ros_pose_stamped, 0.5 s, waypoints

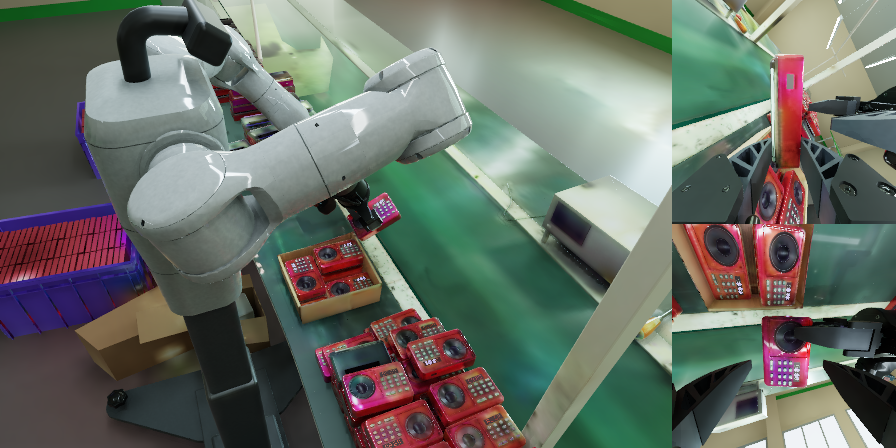R 371 93 206, 50 23 -83, -5 97 24, 89. L 359 129 151, 7 -96 -29, -49 -28 82, 33. Camera -1 -632 878, 28 69 -67, 93 -37 0
right_pose: {position: {x: 0.3707, y: 0.0929, z: 0.2063}, orientation: {x: 0.005, y: 0.958, z: 0.123, w: 0.261}}
right_gripper: {position: 0.0894}
left_pose: {position: {x: 0.3592, y: 0.1294, z: 0.1510}, orientation: {x: 0.781, y: -0.186, z: 0.178, w: 0.569}}
left_gripper: {position: 0.0331}

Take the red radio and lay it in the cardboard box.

right_pose: {position: {x: 0.3881, y: 0.1020, z: 0.1719}, orientation: {x: 0.008, y: 0.957, z: 0.124, w: 0.261}}
right_gripper: {position: 0.0857}
left_pose: {position: {x: 0.3592, y: 0.1297, z: 0.1514}, orientation: {x: 0.781, y: -0.186, z: 0.178, w: 0.569}}
left_gripper: {position: 0.0000}
